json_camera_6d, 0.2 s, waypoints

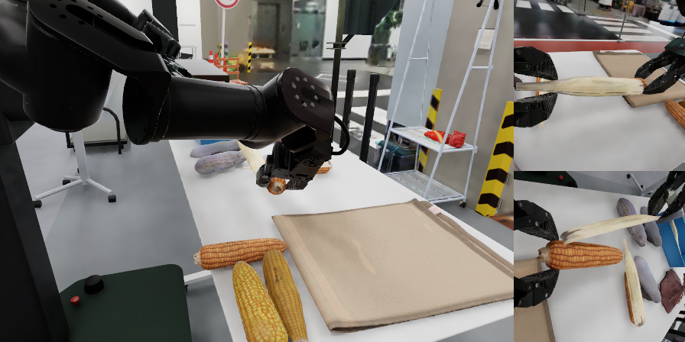R 44 36 776, -18 37 91, 98 13 14, 43. L -49 -110 946, 74 67 -5, -64 72 26, 19. Camera 426, 0 -92 -40
{"right": {"position": [0.044, 0.036, 0.776], "rotation": [0.068, -0.921, 0.384, 0.982, 0.131, 0.139], "gripper": 0.043}, "left": {"position": [-0.049, -0.110, 0.946], "rotation": [-0.210, 0.166, -0.964, -0.639, 0.723, 0.263], "gripper": 0.019}}

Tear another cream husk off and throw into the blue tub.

{"right": {"position": [0.044, 0.036, 0.777], "rotation": [0.068, -0.921, 0.384, 0.982, 0.130, 0.138], "gripper": 0.032}, "left": {"position": [-0.052, -0.115, 0.950], "rotation": [-0.211, 0.173, -0.962, -0.638, 0.722, 0.269], "gripper": 0.015}}
